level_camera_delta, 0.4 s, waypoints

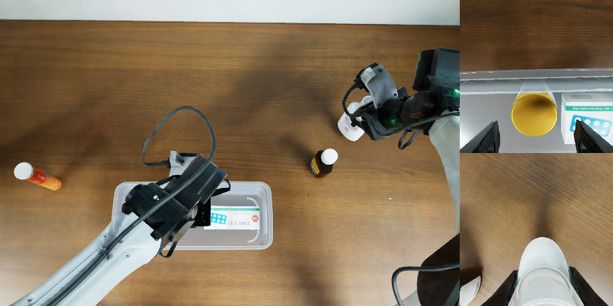R 281 677 292, -27 90 35, 85 4 53, 33. L -85 704 108, 0 97 24, 100 1 -1, 54. Camera 790, 0 96 29, 100 0 0

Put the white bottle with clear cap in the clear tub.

R448434502510486500490 L488451506504497498499
